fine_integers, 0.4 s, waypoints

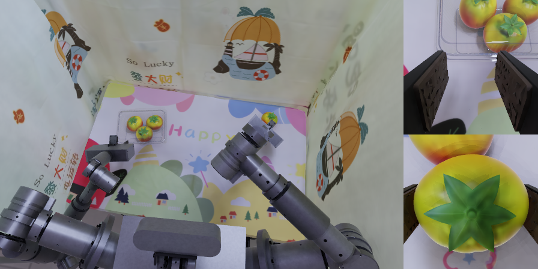R 513 -285 46, 43 -15 -89, -60 -78 -16, 71. L 353 306 134, 59 1 -81, 10 -99 7, 36. Camera -35 -39 1180, 40 2 -91, 9 -100 1
51302,-28467,4634,-28676,10373,-7448,7141,35321,30607,13418,29495,1855,9685,3640

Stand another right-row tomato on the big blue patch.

53719,-29224,4667,-28146,10262,-8439,6002,35318,30604,13412,29495,1850,9679,3616
